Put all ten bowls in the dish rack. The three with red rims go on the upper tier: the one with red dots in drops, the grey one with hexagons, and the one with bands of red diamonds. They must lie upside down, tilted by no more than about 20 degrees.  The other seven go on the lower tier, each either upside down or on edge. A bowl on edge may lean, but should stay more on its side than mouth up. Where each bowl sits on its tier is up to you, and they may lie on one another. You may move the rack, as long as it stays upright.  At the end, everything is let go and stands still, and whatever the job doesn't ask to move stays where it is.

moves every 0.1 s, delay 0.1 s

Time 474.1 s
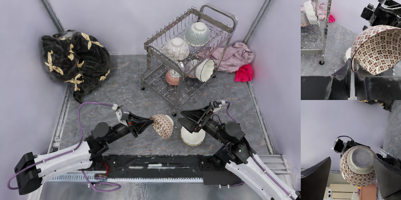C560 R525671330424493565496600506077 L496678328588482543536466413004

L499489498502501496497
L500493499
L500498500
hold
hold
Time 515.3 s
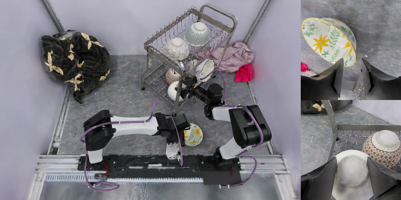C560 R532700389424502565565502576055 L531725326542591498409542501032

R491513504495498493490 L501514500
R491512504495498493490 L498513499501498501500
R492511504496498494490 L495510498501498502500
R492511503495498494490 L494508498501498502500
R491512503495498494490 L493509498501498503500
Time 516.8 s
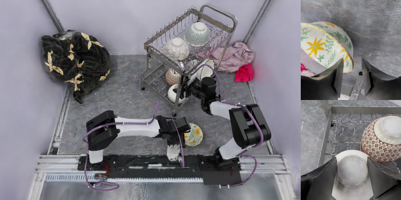C560 R529708392427522565567501574055 L532729326541591501409541499032

R493504499498497499490
R495504499
R497504500
R498504499
R499504498
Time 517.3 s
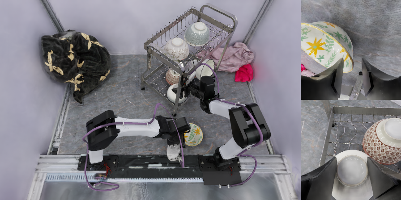C560 R528708392427523564566500575055 L532729326541591501409541499032

R499504497
R499504497
R499504497
R499504498
R500504498
R500504498
R500504498
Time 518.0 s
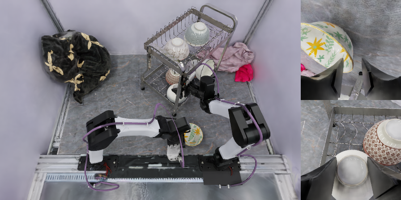C560 R528708392426523563565500576055 L532729326541591501409541499032

R501504498
R501504498499500500523 L500500499500501500468
R501504498499500500523 L500500500500501500468
R501503498499500500522 L500500500500501500479
R501503499 L498502500
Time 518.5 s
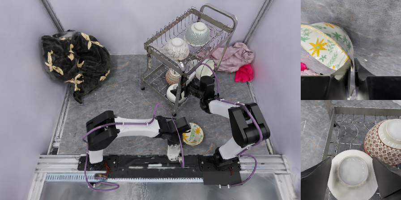C560 R527708392425523562564501577077 L532728326542591501409542500005

R502503500 L497502500
R502503500 L497502500
R502503500 L497502500
R502503500 L497502499
R502503500 L497502499
R502503500 L498502499
R502502500 L497502499
R502502500 L498502499
L498502498
L498502499
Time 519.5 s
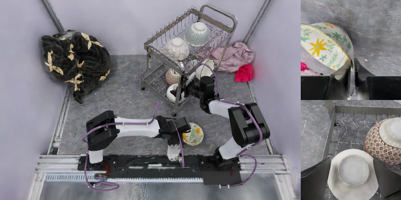C560 R527708392425523562564501577077 L532728326542591501409542500005

L498502499
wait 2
R501497500501501501500 L499493499
R501495499503501503500 L499486499
R502493498504501504500 L498481496500498498496
R503490498505500506500 L498477494501496496496
R505488498505500507500 L504480489503494492496
R506486497506500507500 L509483485505491488496
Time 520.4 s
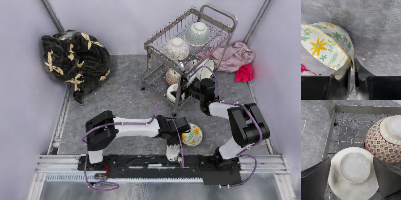C560 R528709391425520563565500576077 L530727325540592500408540500005

R507486494505499508500 L516483483507490485496
R506486492506498508500 L523482484507488482496
R507484490506497508500 L527478485507487480496
R509482488507497507500 L528475486507487478496
R511479486507497507500 L527472488506487477496
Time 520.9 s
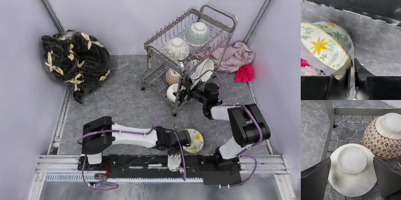C560 R532709388426513565566502575077 L532728315545589509411546496005

R513476484508497508500 L526469490506487476496
R519469481507498511500 L524467491505488476496
R525465478505499514500 L523465491505489475496
R519469482504498512500 L522465496504491477496
R515465478500498515500 L520462496503491477496
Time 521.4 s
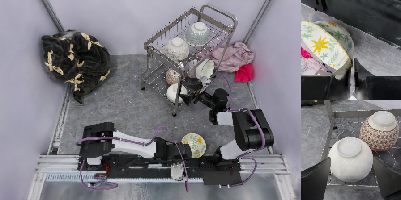C560 R543704383428502569569506572077 L533729308552583517416554493005

R511465473496498517500 L519460495503491476496
R508471474494498515500 L519459496503492476496
R504469471492499518500 L517457494503492475496
R499471469488498520500 L516454493502492473496
R491476464484497524500 L510451488502492469496
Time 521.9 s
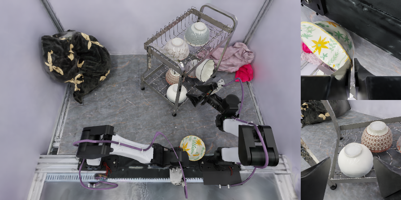C560 R546693376429492570568518571077 L532729306555580521419558492005

R487475464482498526500 L505448484502492467496
R481479467480498527500 L500446482501493464496
R478484470478498527500 L496445485501492462496
R478486474478498527500 L493439491501489457496
R482489478477500527500 L490433494500488454496
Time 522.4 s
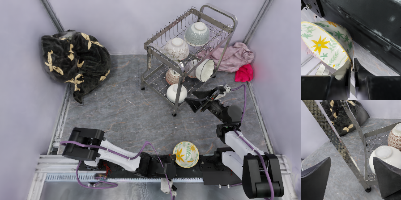C560 R540682361429481568555544571077 L522729297565572523426568495005

R489496488480501520500 L500433498499488457496
R491495488481501520500 L500426503497487455496
R491494488481501521500 L498421507496486452496
R492497490484501517500 L499428508496487458496
R491496488483500518500 L497423512495487457496
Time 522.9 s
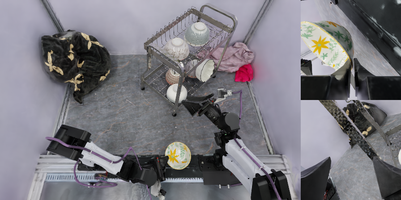C560 R533677353432474569538567563077 L513722295580553527445584497005

R493491489483501519500 L498417516495487455496
R494495491486501515500 L499425515495488460496
R498502497488502510500 L501433512495490466496
R500502498486502511500 L501429514495490465496
R496498491485500515500 L496424519495489461496
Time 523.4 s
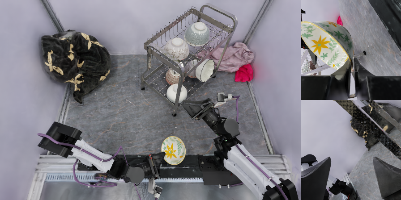C560 R530671347436469570524579557077 L510712297589534531466594495004

R495496489488499513500 L495430518495490464496
R498498494490500510500 L496434516494490467496
R501498496489502511500 L496430522493489465496
R497498491486499514500 L493425530493488462496
R496497489489498512500 L492431528493488465496
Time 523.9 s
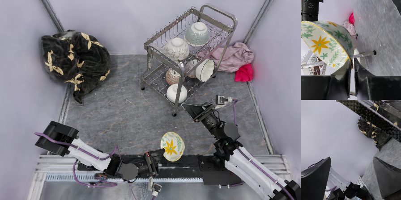C560 R529668343439466572510587549077 L509703300592519533482598495004

R500498494490500510500 L492434523494490467496
R502500497488501510500 L492431524494492465496
R500497491488499512500 L491430529494491464496
R499494487488498513500 L490429532494491463496
R500495490489499511500 L491430527495492464496
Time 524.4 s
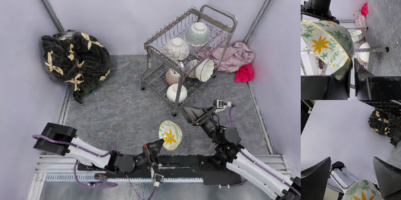C560 R527665337441464572494591541077 L509694309591504542499600493004

R502497495490500508500 L492435522496495466496
R503497497491501507500 L493440518496496469496
R503496498493500506500 L493444516497497471496
R502495496494500505500 L493446512497497472496
R502496498496500503500 L494448509497498474496
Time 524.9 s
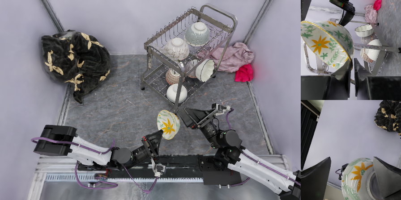C560 R528664334445465575483593531077 L508687316588492547513599492004

R501495497497499503500 L494448508497498474496
R501494497497499503500 L493447509498498474496
R500493495497498503500 L493446511498497473496
R500493494497498504500 L493445511498497473496
R500493495497498503500 L494446509498498474496
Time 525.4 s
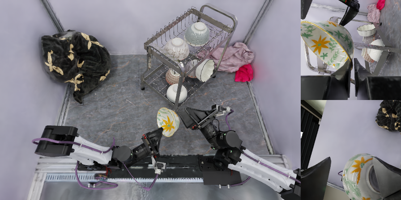C560 R528664333445465576480594529077 L508686319587490549516598492004

R501493497498499502500 L493446506498498474496
R501493498 L494447504498499474496
R501493497 L493447504498499475496
R500493497 L493448504498499475496
R500492497 L493448504498498476496
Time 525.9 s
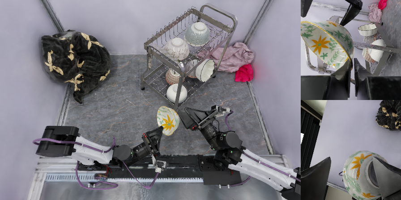C560 R528664333445466577479594527077 L509685319587488549517598492004

R501492498 L492451504498498476496
R501494499 L491458503498499479496
R500498499 L489469503498499483496
L490477502498499487496
L493483501499499490496
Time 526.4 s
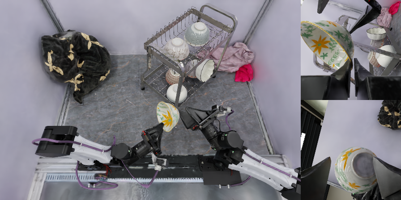C560 R528662332445466576478594527077 L509676320584477549531595491004

L495489501499499493496
L497495501499500496496
hold
L501502500
L501503500
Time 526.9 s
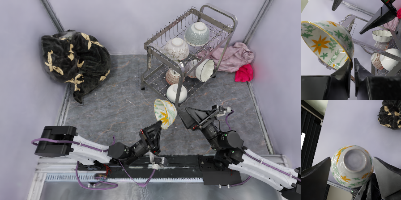C560 R528662332445466576478594526077 L507672320581471550539592491004

L501503499
L501503499
L501503500
L501503500
L501503500
L501503499
L501503499
R499498502500501502500 L501503500
R499496504500502503500 L501502500
R495494507500504506500 L501502500
R493493510499505508500
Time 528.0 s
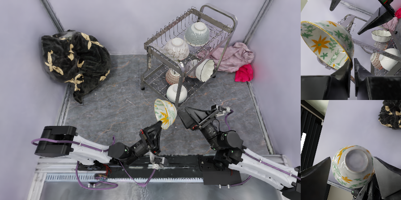C560 R527661333446465576477594526077 L507673320582472550538592490004

R489495509498505508500
R490497508498505508500
R495495505499505508500
R498494504500505507500
R500494503500505506500
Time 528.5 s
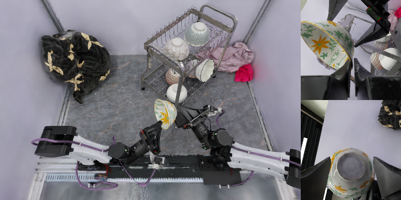C560 R520663335448467579474594523077 L507673320582472550537592490004

R499496502500504504500
R500497502501504503500
R500496501501503501500
R499494501502503501500
R497493500502502500500
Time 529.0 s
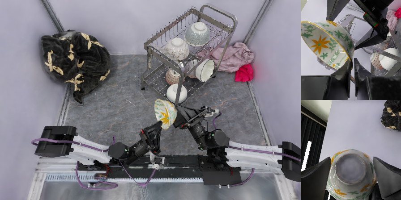C560 R518662335451465580470593522077 L507673320582472550537592490004

R497494500502503500500
R498494501502503500500
R501492500502502500500
R501493501
R501493500
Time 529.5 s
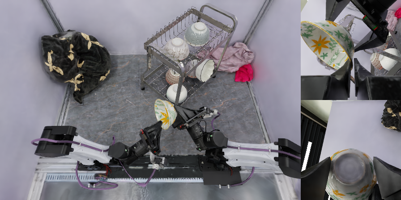C560 R517662335452465581470593522077 L507673320582472550537592490004

R500496501
R500498501
hold
hold
hold
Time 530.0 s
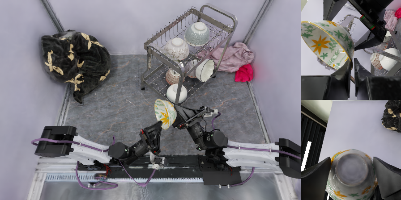C560 R516662335452465580471593523077 L507673320582472550537592490004

hold
hold
hold
hold
R499500499500500500460
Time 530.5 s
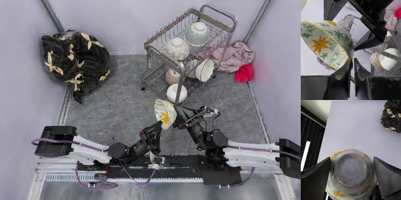C560 R516662335452465581472593523077 L507673320582472550537592490004

R499500499500500500460
R498502499500499499460
R498500498501499500460
R498500498501499500460
R498501498500499500460
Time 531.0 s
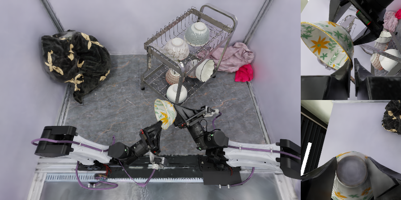C560 R517661336454465581471593524056 L507672320582471550538592490005

R499500498
R499500498
R499500498
R499500498
R499500498
R499500498
R499500498
R499500498
R499500498
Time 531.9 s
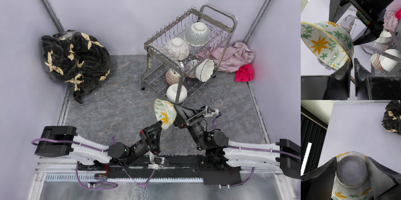C560 R517661336454464581471593524056 L507672320582471549538592490005

R499500498
R499500499 L500502500
hold
R499500499
R499500499 L500502500500499501528
L500502500500499501528
L500502500500499501524
R505498504
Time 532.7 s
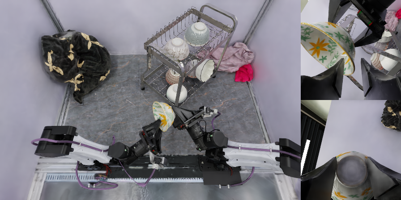C560 R515662334450465579472593523056 L507672320582471550538592490030

R508497506500504503490
R509495506500504503490
R509495505500504503490
R508496504500503503490
R507496503500503503490
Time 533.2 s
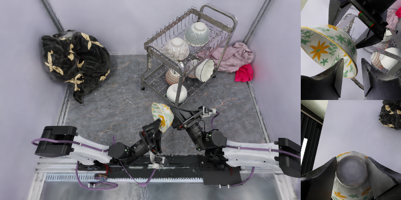C560 R515663334449466579474594523056 L507673321581472551538592491031

R505497503500502502490 L496501497
R503499502 L491503495
R505499503 L483506489
R508498505 L474509486
R516497510502501497490 L470508485
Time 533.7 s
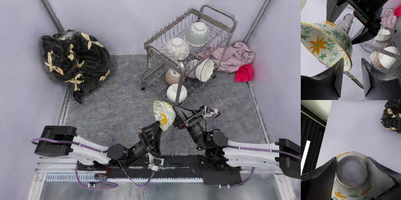C560 R518660336454464581471592525056 L505675317583474550535593491031

R519500512504500493490 L468506488499499497500
R519508512507499485490 L473503492499498496500
R515516511510498479490 L476502495499497497500
R508524508511497473490 L484500499499497497500
R504527505511496471490 L488499502499498497500
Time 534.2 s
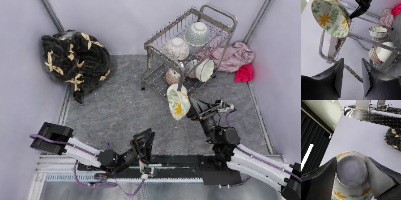C560 R535655343464454581479589541056 L497677312583473549536593491031

R500529502510496469490 L491498503499498497500
R503526498511496470490 L493499502
R506522496512497471490 L494499502
R508521496512498471490 L495500501
R509521498510499471490 L496500500
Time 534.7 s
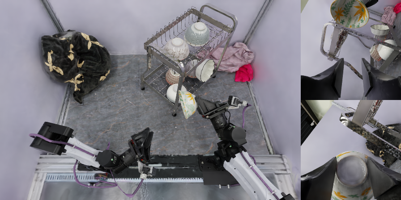C560 R543659346457453577507584554056 L496677313581472551537592491031

R509521500509500472490 L498499500
R510521505507501472490
R510519509507502472490
R511517517507502472490
R511515522507502472490
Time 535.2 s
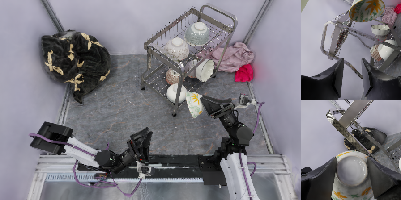C560 R551666349450461577537571560056 L495677313581471551539592491031

R511511529510502472490
R510504532513502471490
R504492522515500477490
R502491525517500478490
R501495529518500478490
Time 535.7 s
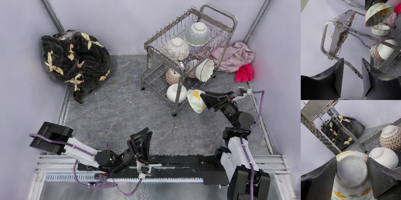C560 R556676361443475579556559559056 L495677313581471551539592491031

R501495531517501480490
R495502536515500481490
R487506535515499481490
R483502535518498480490
R479504536518498482490
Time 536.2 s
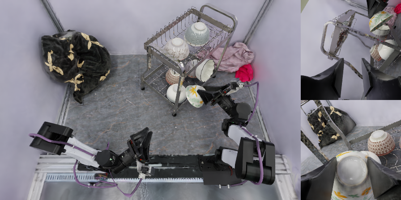C560 R555682372437479574564540566056 L495677313581471551539592491031

R476507535518499484490
R471508533517499485490
R480501525515501489490
R479500523514502489490
R476502523514502490490
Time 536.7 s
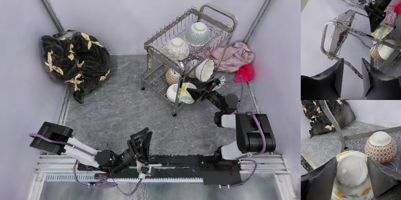C560 R545690381428483567564521574056 L495677313581471551539592491031

R470507524513500490490
R469513524509500489490
R475511523508501489490
R481504521508502490490
R486503520504502490490
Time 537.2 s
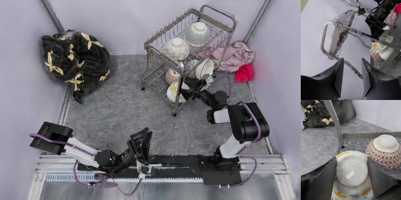C560 R534695386424485563563507578056 L495677313581471551539592491031

R490507518499503490490
R493508515495502490490
R493507511494502490490
R494504508494501490490
R493501506494501490490
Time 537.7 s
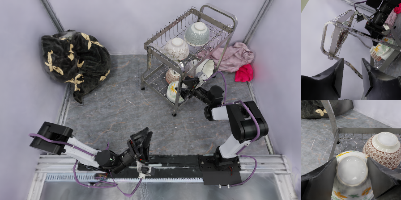C560 R532700389424496564564504576056 L495677313581471551538592491031

R492500506495500491490
R492501507496500491490
R492502506496500492490
R492500506497499492490
R493499505497499493490
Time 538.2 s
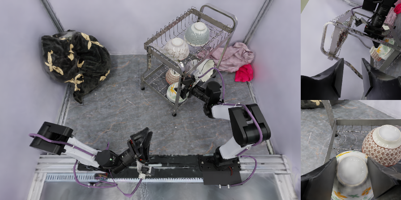C560 R531703391424508565565504576056 L495677313581471551538592491031

R494500504497499493490
R494500502498499495490
R495499502499500496490
R496497501500500497490
R496497501500500497490
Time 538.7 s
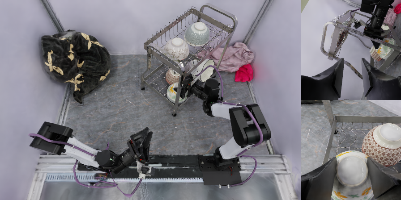C560 R530704391424512564565503576056 L495677313581471551538592491031

R496497501500499497490
R496497501
R496497501
R497497501
R498497501
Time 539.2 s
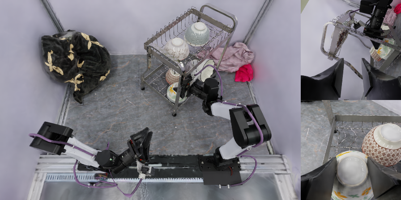C560 R529704392425514564565502576056 L495677313581471551538592491031

R499497500
R499497500
R499497500
R499497500
R500497501
R500497501
R499497500
R499497501
R500497501
R500497501501500501523
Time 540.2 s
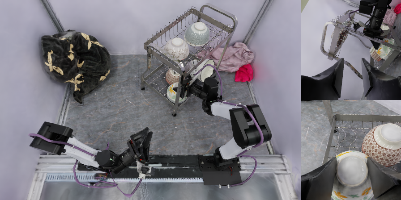C560 R529704392425515564565502576056 L495677313581471551538592491031

R500497501501500501523
R499497500501500501521
R500502498
R500509497497500499500
R500512497496500499500
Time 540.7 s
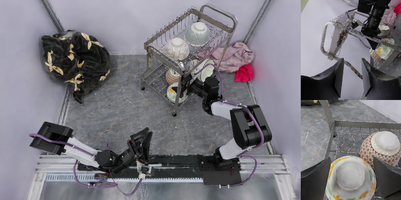C560 R529700393424511565565499576077 L495677313581471551538592491031

R501512497496500499500
R501511497496500499500
R500511497496500499500
R500511497496500499500
R500510497496500499500
R501509497497500499500
R501508498
R501506498
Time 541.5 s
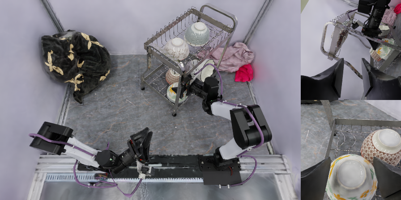C560 R529702392424512564565500576077 L495677313581471551538592491031

R501505499
R501504499
R500503500
R500502500
hold
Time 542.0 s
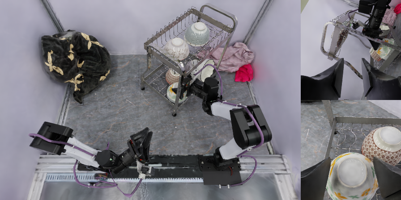C560 R529703392424514564565501576077 L495677313581471551538592491031

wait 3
R501498500501500502500
R501496500503500503500
R502494499504500504500
R503489499505500506500
R504486499506500507500
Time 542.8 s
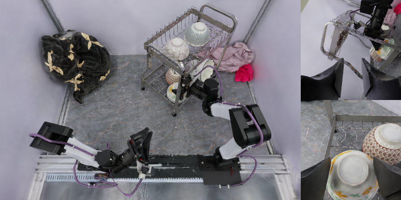C560 R529704391424513564565501576077 L495677313581471551538592491031

R506484498507500507500
R508484498507500508500
R509483496507500508500
R510482496507500508500
R510481495507500507500
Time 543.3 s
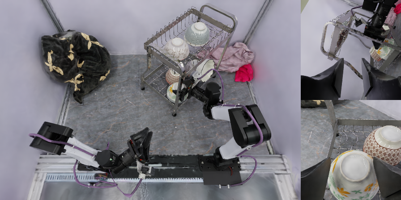C560 R531703389424505565565502576077 L495677313581471551538592491031

R511480494508499507500
R513480492508499507500
R521481486508499506500
R527482480506499505500
R534479475504498502500
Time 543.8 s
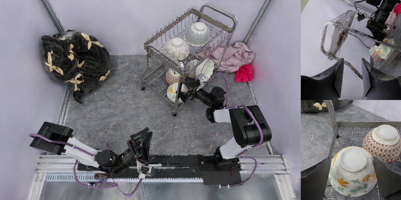C560 R537703385425499566566504575077 L495677313581471551538592491031

R536473473504497499500
R528475476503496498500
R525488474498496495500
R525502472492495494500
R528508469490496493500
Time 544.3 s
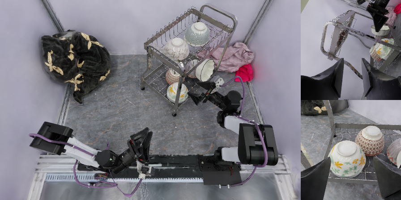C560 R549693378425496566566498575077 L495677313581471551538592491031

R529507469490497493500
R517508475491496495500
R512508478492496496500
R510504481493496497500
R513498483496497497500
